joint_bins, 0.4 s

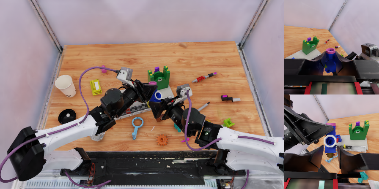R joints 63 57 28 24 28 29, 215 -24 236, 81 58 -6, 50 -74 -45, 49. L joints -50 68 39 30 -9 -30, 268 -4 277, 75 -66 1, -57 -65 51, 31. Camera -179 3 955, 51 4 -86, 1 -100 -4

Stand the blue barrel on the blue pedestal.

127 128 128 128 128 128 145 128 128 128 128 128 128 0
